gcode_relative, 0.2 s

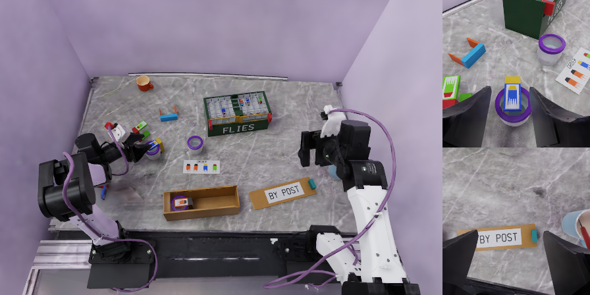R 251 -289 240, 75 14 -64, 18 -98 0, 84. L 359 263 118, 64 -77 -10, -77 -64 -2, 48. Camera -164 16 965, 51 -3 -86, -1 -100 2

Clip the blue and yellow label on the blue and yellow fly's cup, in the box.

T2 G91 G1 X7.6 Y-6.6 Z2.5 A8.4 B5.6 C0.5 S48.3
